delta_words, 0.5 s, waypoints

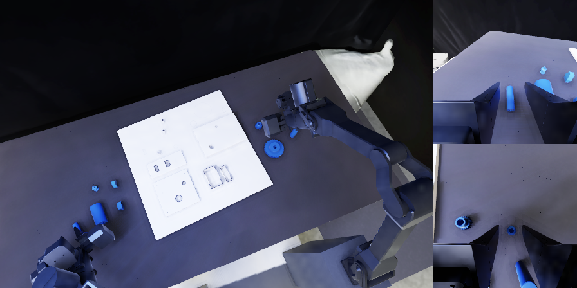R 220 766 410, -17 87 47, 94 0 34, 33. L -384 724 42, -56 45 70, 78 0 63, 34. Camera 799, 0 92 39, 100 0 0

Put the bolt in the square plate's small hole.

R down 3 near 1 close 10 L right 0 open 1
